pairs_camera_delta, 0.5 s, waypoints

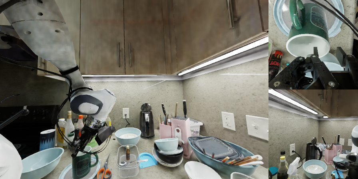R -283 314 426, -48 87 4, -20 -6 -98, 41. Camera 403, -3 -100 8

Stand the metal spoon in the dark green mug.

position x=+154 y=-26 z=-1 rotation rx=-1.4 ry=+6.8 rz=-6.4 grip=+11
